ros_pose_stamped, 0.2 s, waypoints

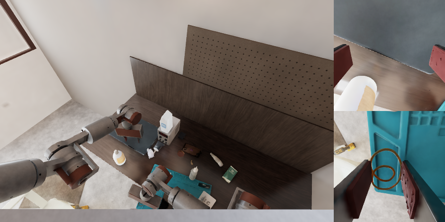R 240 120 26, 4 20 -98, -35 -91 -20, 29. L 575 209 84, 1 0 -100, -12 -99 0, 78. Base. Camera 62 -1 981, 64 -1 -76, 0 -100 1
right_pose: {position: {x: 0.2404, y: 0.1200, z: 0.0257}, orientation: {x: -0.978, y: 0.180, z: -0.003, w: 0.102}}
right_gripper: {position: 0.0288}
left_pose: {position: {x: 0.5745, y: 0.2090, z: 0.0844}, orientation: {x: 0.998, y: -0.058, z: 0.006, w: 0.001}}
left_gripper: {position: 0.0781}
base: {forward: 0.0000, left: 0.0000, turn_left: 0.000}

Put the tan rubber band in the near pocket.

right_pose: {position: {x: 0.2387, y: 0.1236, z: 0.0258}, orientation: {x: -0.979, y: 0.175, z: 0.000, w: 0.106}}
right_gripper: {position: 0.0429}
left_pose: {position: {x: 0.5744, y: 0.2091, z: 0.0844}, orientation: {x: 0.998, y: -0.058, z: 0.006, w: 0.001}}
left_gripper: {position: 0.0776}
